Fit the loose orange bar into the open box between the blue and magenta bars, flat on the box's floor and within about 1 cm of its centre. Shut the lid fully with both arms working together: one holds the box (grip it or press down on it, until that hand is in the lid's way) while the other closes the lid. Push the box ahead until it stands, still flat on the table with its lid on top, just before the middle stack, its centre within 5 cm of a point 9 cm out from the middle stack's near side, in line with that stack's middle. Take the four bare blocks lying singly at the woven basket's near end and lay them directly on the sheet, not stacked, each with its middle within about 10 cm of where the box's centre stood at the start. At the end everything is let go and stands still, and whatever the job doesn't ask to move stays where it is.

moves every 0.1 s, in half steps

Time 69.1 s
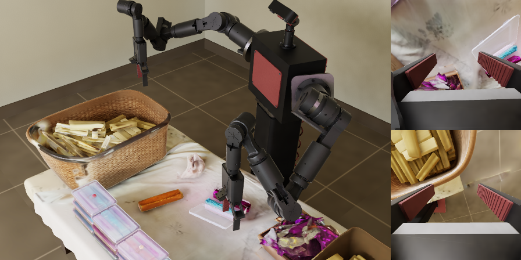C534 R436763734500600499464501593088e455730784 L531786528502600499468502595086e575758517

L488504510e492500505
R499498497 L451516541504496501500e472502519
R499498497 L404528580508494503500e447502540
L370538614507492505500e425498560
L348542640504492508500e410490578
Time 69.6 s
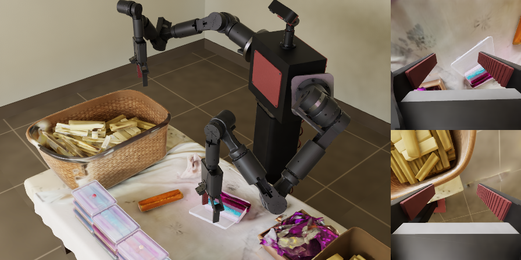C534 R436763734500600499464501593087e455730784 L514792542500600501462499593086e566758524

L336540655498494510500e403480590
L335534659493494514500e402470598
L341524653487494519500e409462601
L355510638485496522500e424458598
L377500613485500522500e441458585
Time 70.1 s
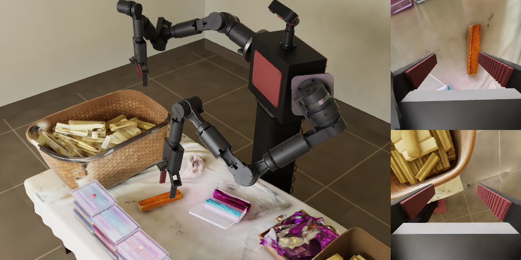C534 R436763734500600499464501593087e455730784 L469800583483598492455500589086e542750549

L407494585488500521500e458466568
L445492550493500514500e476478542
L480496520e489490517
L493498506
hold
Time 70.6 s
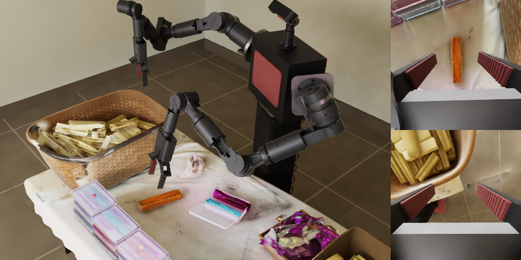C534 R436763734500600499464501593087e455730784 L459799593475596488455500589086e537746557

hold
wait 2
L504512501502500494493
L507524505503500491493
L507526505506500489486
L507526505506500489486
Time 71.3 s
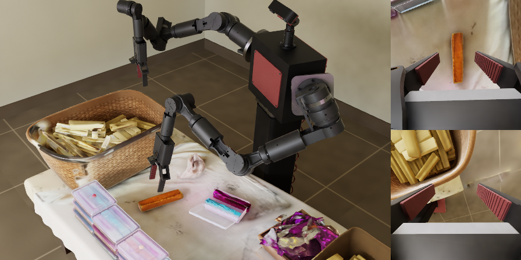C534 R436763734500600499464501593087e455730784 L460803593481598490455500589072e537745558

L507528505506500489486
L507528505506500489486
L503518503503500492486
L503518503503500492490
L507524505506500489500
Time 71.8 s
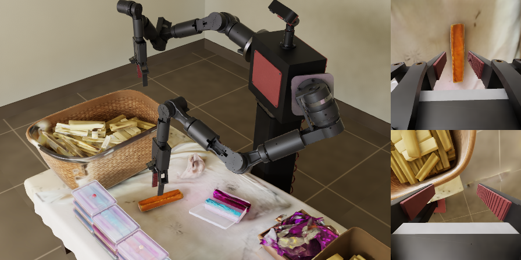C534 R436763734500600499464501593087e455730784 L462810593490599494455501589048e536744559

L507526505506500489500
L506526507506498489500
L506528507506498489500
L507528505504500489500
L505518504503500492500
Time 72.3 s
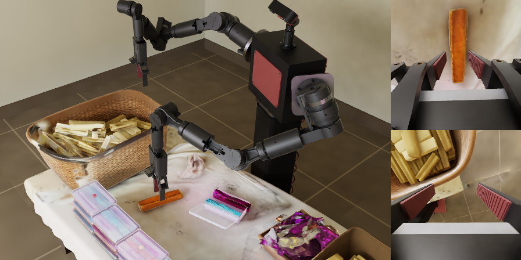C534 R436763734500600499464501593087e455730784 L464817594500600499454501589048e534743562

L501518503
L499524502
L500526500e503502492
L502518501e501498492
L501506498500500500493
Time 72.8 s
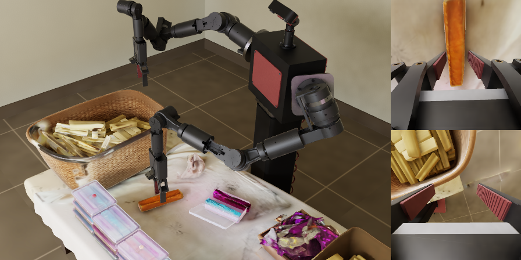C534 R436763734500600499464501593087e455730784 L464821596500600500455500589047e535743562

L499500497500500500493
L500500500500500500486
L499500502500500500486
L499500502500500500486
L500500500500500500486
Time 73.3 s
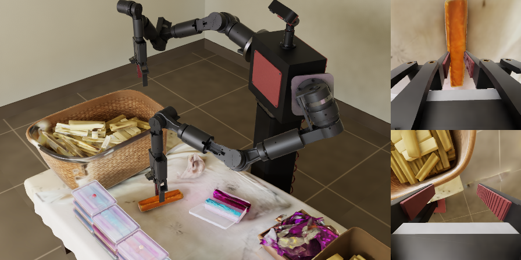C534 R436763734500600499464501593087e455730784 L464821596500600500455500589029e535743561

L500500500500500500486
L500500500500500500493
L500500500500500500493
L500488500500500500493
L500476500
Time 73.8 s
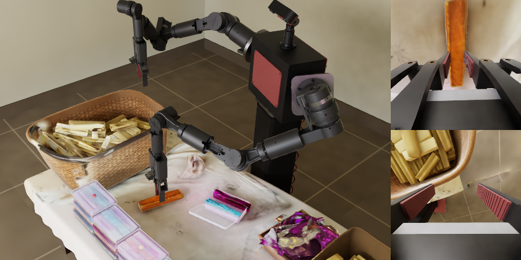C534 R436763734500600499464501593087e455730784 L464821596500600500455501589029e535743561

L500472500
L500470500
L500470500
L498472499
L498472499
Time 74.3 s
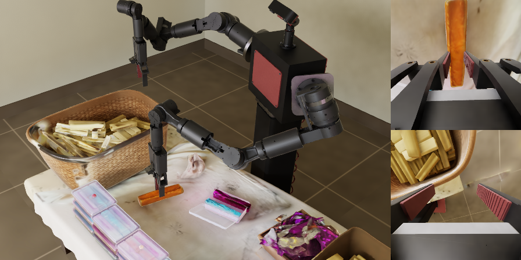C534 R436763734500600499464501593087e455730784 L464813595500600500455501589029e533740561

L498470499
L499482502
L499494502
hold
hold
L499498497500502500490e501500496
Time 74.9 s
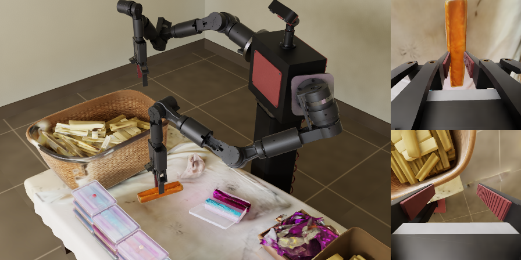C534 R436763734500600499464501593087e455730784 L464810596500600500455500589029e532739561

L499492497500506504490e503502486
L499484497502512507490e506502472
L501478496501520509490e508500462
L508476495500526511490e512502451
L520476497500530513490e517502442
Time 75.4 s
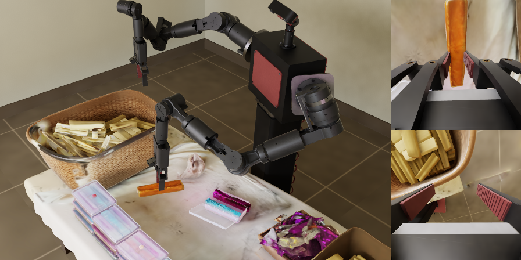C534 R436763734500600499464501593087e455730784 L465804596493600501471497596029e534739552

L536480496498536512490e522502436
L555486497497540508490e523500432
L574496495496542505490e528496429
L592504493495546502490e531496428
L610512491494548498490e534494431
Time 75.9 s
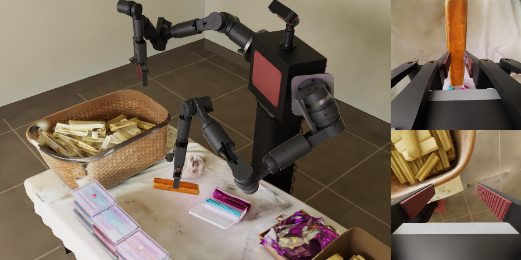C534 R436763734500600499464501593087e455730784 L481802596488599503506498600028e540739536

L621518489493546495490e534490436
L627522485492542493490e532488442
L628522483493540489490e532488448
L620520480495536490490e529490455
L603516480495528490490e526490463
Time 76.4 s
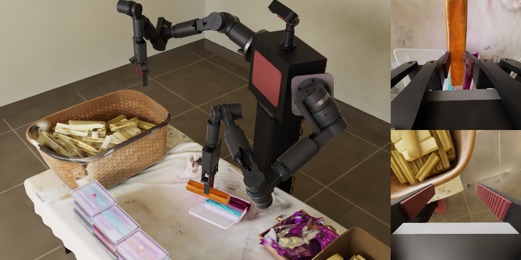C534 R436763734500600499464501593087e455730784 L516808592497600500545501589028e549736521

L579512482496520492490e518492475
L547506489498512495490e513496483
L517502495e505498493
hold
hold
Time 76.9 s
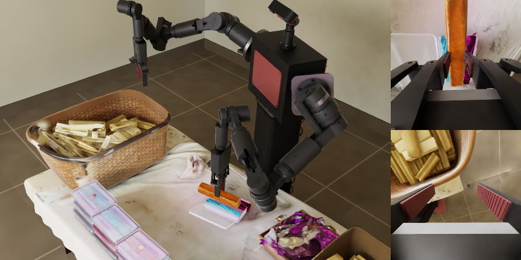C534 R436763734500600499464501593087e455730784 L524809591500600499552500586028e551735518

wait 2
L511502493499502497490
L522502487496502492490
L526502486495500492490
L526502486495500492490
L524502486495502492490e500516511
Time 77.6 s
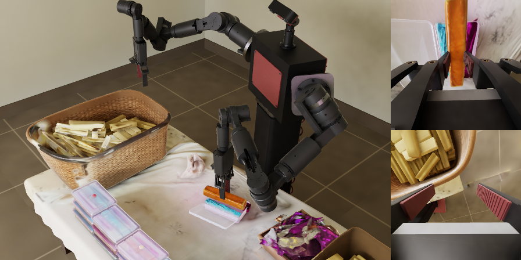C534 R436763734500600499464501593087e455730784 L530809587507600495553500585028e551735518

L524502487495502492490e501518513
L517504494496500492490
L508508496
L503514497
L497516501
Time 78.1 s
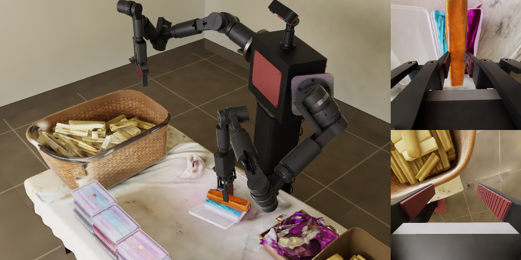C534 R436763734500600499464501593087e455730784 L533811585511599493553500585028e552738519

L493516506
L491514507501500503490e507520509
L489512507e512522507
L496514505505500508490
L502518501508500514490
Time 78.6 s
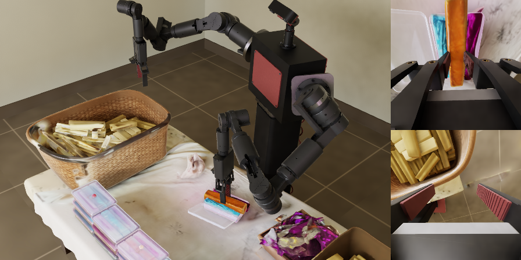C534 R436763734500600499464501593087e455730784 L531815587506600496554501584028e554742520

L506518496508500512490
L504512495505500508514
L503508497502500505509e526520493
L503504499501500503506e518522502
L504500501
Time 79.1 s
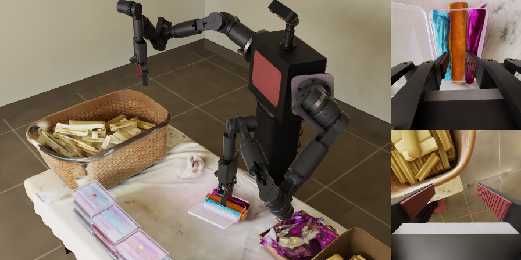C534 R436763734500600499464501593087e455730784 L531818586500600499553501585035e562745515

L501488503
L500478500
L498472499500500500493
L498472499500500500493e496508511
L497474501500500500486e497514514
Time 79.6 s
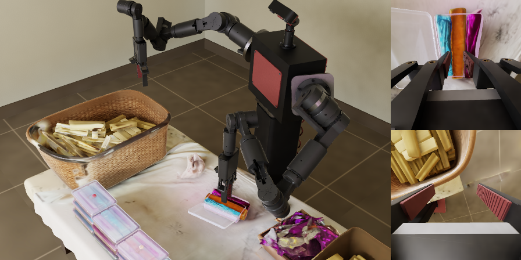C534 R436763734500600499464501593087e455730784 L531812586500600499553501585027e560745517

L500486504502500501486
L501496503502500501486
L502500501500500500490
L500500500500500500492
L500500500500500500494
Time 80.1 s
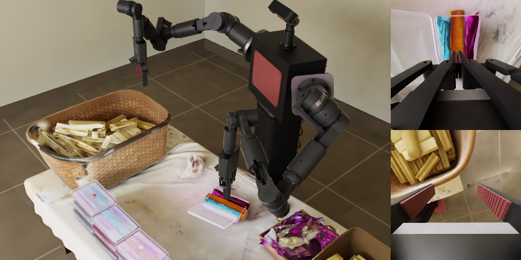C534 R436763734500600499464501593087e455730784 L531811586500600500553500585001e561746517

hold
hold
hold
L469490457496490499500e505484481
L413458359494472498500e521446437
L381422290498456499500e541418406
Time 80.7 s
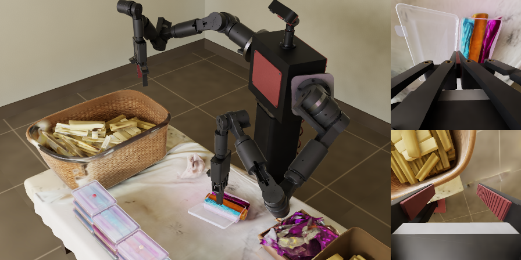C534 R436763734500600499464501593087e455730784 L521805569502600498543501590000e563741511

L409422324501460503500e540428425
L461458420501480503500e521466467
L493490485
hold
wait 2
L496502494503494499500e502506501
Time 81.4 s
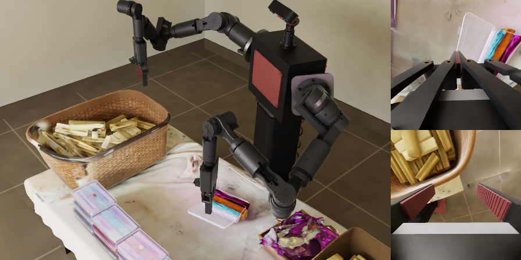C534 R436763734500600499464501593087e455730784 L512797552501600499530501595000e567734503

L485510482509480493500e506520507
L480524467518464485500e510536514
L487540461525452479500e515548518
L504550465526450476500e517552523
L516548474524460475500e516544521
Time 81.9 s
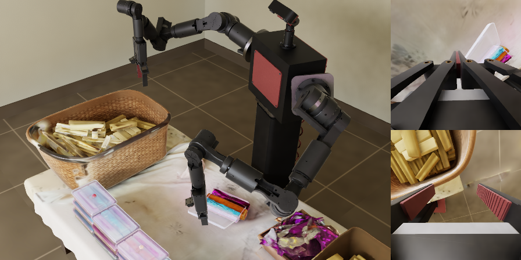C534 R436763734500600499464501593087e455730784 L510805544513597519494481598000e570742507

L517536487517474483500e510528514
L508516496507488494500e506512507
L503504499
hold
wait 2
R504504489e499504491
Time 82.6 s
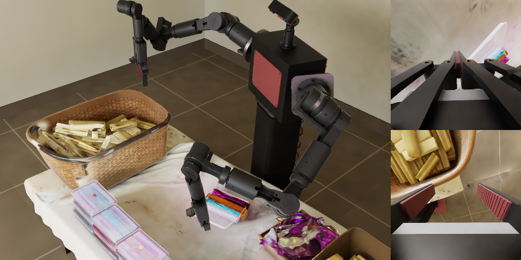C534 R436763734500600499464501593087e455730783 L511809542516595526485477596000e572746508

R514512456496496499500e500512472
R532522414494490498500e499520444
R550526376492486497500e501522415
R571522347492480499500e505520393
R590512331490474503500e509514378
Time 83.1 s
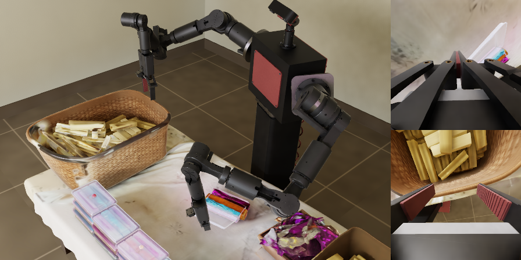C534 R446768710502600495456506590087e455734768 L511809542516595526485477596000e572746508

R607502326489468507500e516502370
R618494337490468509500e522492370
R619486356491468512500e526482377
R609482384493470512500e527478397
R589484415494476511500e523478421
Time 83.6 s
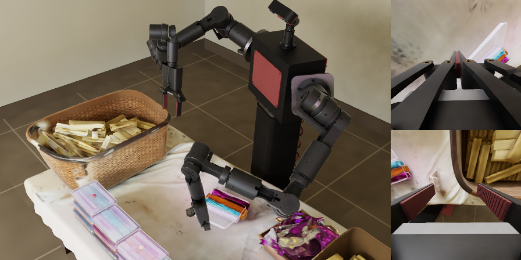C534 R474767671496599487434507575087e461732737 L511809542516595526485477596000e572746508

R555490450495486507500e515486454
R521496482499494504500e507494481
R506498496
hold
hold
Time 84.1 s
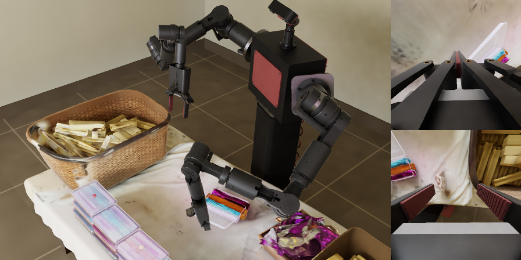C534 R480766665494599484429507570087e464731730 L511809542516595526485477596000e572746508

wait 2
R511510483499500497500e507506492
R541538434498500495500e527516467
R580576380496500492500e553526438
R617610345498496495500e580530416
R641636337497492503500e601530405
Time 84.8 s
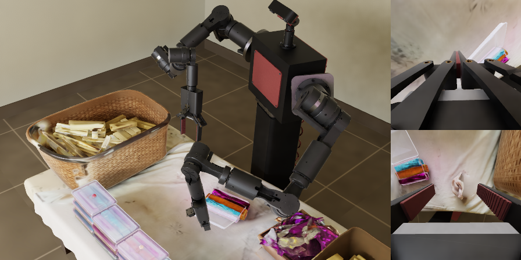C534 R495780642497598482429511570087e473735720 L511809542516595526485477596000e572746508

R651646345494486515500e614524406
R644636363491478524500e618514416
R627610387489476530500e611506430
R599578415488478527500e591500448
R564542449491484518500e555500473
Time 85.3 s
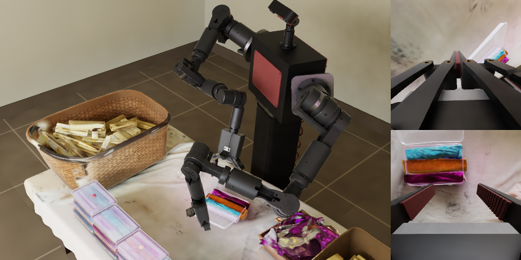C534 R529812607481593470417500555087e501739700 L511809542516595526485477596000e572746508

R526516482495492507500e521500491
R505504498
hold
hold
hold
R499510497500500500460 L502506505
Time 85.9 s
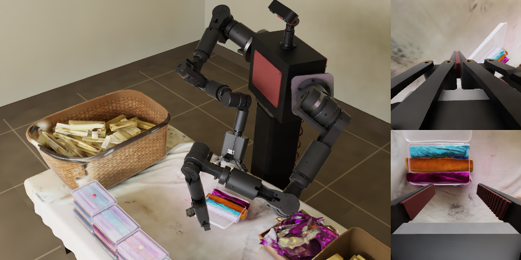C534 R531813606479593468415499553082e503738699 L512809542516595526485477596000e572746508

R500522494500500500460 L504514506
R500528494500500500461 L504518506
R501524496503500499481e498490495 L504516506
R498514499e494484493 L507518509
R498506499 L508522514
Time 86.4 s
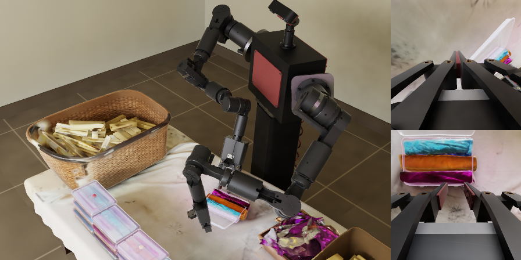C534 R530818604480593469415499553037e503737698 L513813544516595526484477596000e573748509

R500506500 L508520512
L510502514501498498500
L511486517499494497500
Re491484497 L511480517499492497500
Re489482496 L509480516499494497500
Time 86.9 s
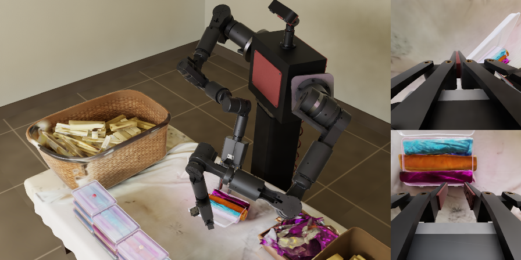C534 R531818604480593469416499554037e503736698 L515812548517595525479478595000e574749509

L510480519499494497500
L510480519498492499500
L510480519498494499500
L508484514501496498500
Re492486497 L510486514501494498500
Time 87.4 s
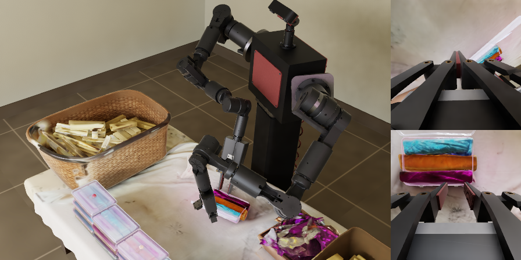C534 R531818604480593469416499554037e502735697 L518807552517595526472480594000e574749510

Re491484497 L512484519498492499500
L513484522498494499500
L513486522499494497500
L511486521499494497500
L512486519499494497500
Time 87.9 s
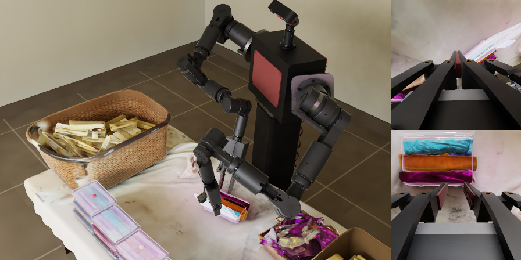C534 R531818604480593469416499554037e501733697 L521804557517595525465482592000e574750511

L514484520501494498500
Re492488497 L512486519500494500500
Re493486495 L513492522498494499500
L514496524499494497500
L514496524499494497500
